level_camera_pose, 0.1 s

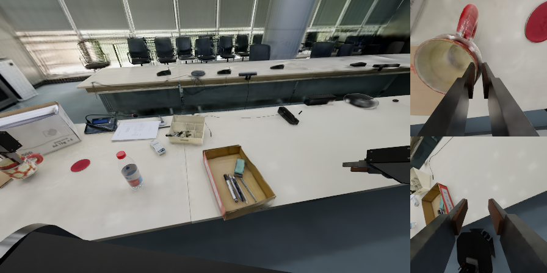R 524 407 314, -23 78 58, 87 43 -23, 30. L -873 504 426, 0 100 0, 100 0 -5, 9. Base. Head 7 40. Camera 627, 0 64 77, 100 0 0
R631602328477578558587543477030 L282626356500600500600500495009 B500500500 E500500

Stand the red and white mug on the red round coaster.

R631602328477578558587543477029 L286626358500600500599500485000
